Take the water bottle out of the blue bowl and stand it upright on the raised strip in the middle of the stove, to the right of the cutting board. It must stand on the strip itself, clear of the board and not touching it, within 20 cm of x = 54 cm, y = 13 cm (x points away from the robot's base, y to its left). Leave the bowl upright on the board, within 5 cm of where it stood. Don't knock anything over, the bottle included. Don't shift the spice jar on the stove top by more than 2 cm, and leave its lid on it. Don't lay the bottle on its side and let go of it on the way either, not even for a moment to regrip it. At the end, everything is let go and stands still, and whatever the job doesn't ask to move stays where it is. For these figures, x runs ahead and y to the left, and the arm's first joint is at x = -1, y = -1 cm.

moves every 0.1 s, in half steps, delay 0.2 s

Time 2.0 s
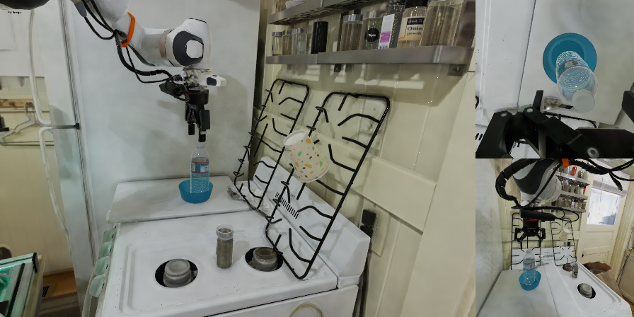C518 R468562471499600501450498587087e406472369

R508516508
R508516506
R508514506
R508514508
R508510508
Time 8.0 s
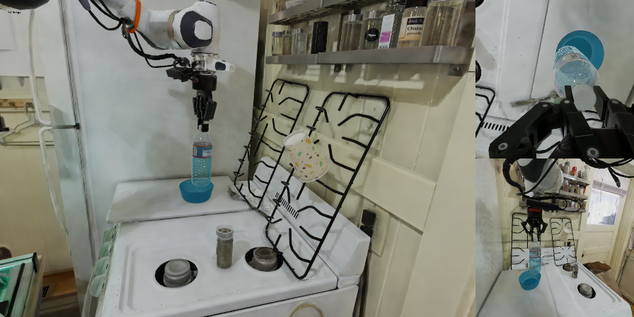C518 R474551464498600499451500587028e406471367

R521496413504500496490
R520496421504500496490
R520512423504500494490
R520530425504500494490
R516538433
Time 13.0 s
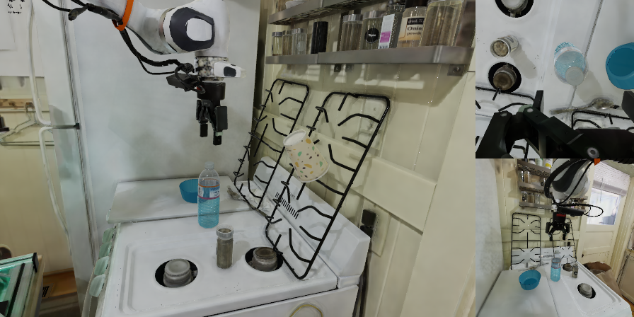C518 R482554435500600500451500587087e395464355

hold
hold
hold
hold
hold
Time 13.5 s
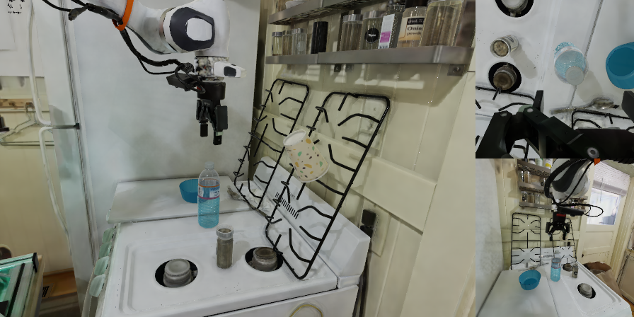C518 R482554435500600500451500587087e395464355

hold
hold
hold
hold
hold
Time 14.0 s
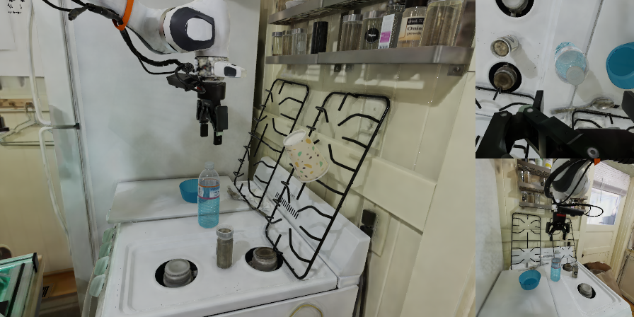C518 R482554435500600500452500587087e395464354

done
